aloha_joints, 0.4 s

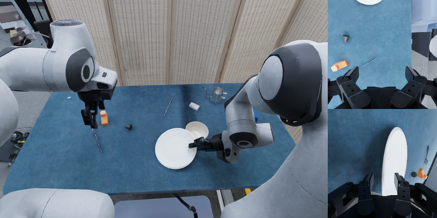R joints 8 8 -11 -158 90 131 47, 362 -136 62, 19 73 -65, -13 68 72, 39. L joints 0 -41 -1 -154 0 112 46, 325 248 302, -2 1 -100, -100 2 2, 85. Camera -102 16 808, 69 0 -73, 2 -100 2
[0.001, -0.707, -0.010, -2.689, 0.002, 1.963, 0.800, 1.00, 0.141, 0.135, -0.187, -2.759, 1.574, 2.280, 0.815, 0.46]

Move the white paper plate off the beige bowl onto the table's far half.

[0.001, -0.707, -0.010, -2.689, 0.002, 1.963, 0.800, 1.00, 0.146, 0.152, -0.183, -2.749, 1.601, 2.281, 0.803, 0.00]
